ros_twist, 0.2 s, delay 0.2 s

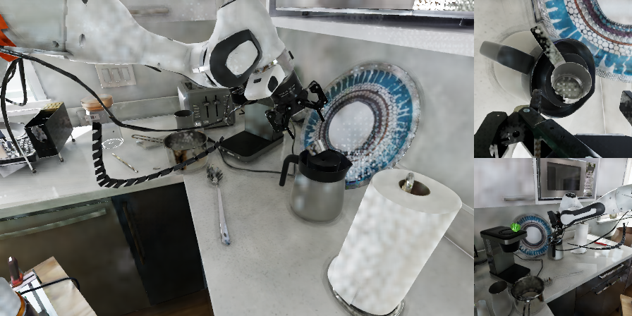R 699 -292 263, 42 -34 -84, 57 -62 54, 81. Camera 127 -544 548, 64 56 -52, 64 -77 -3

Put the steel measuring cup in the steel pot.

twist: {linear: {x: 0.000, y: 0.000, z: 0.000}, angular: {x: 0.00, y: 0.00, z: 0.00}}
gripper: {position: 0.081}
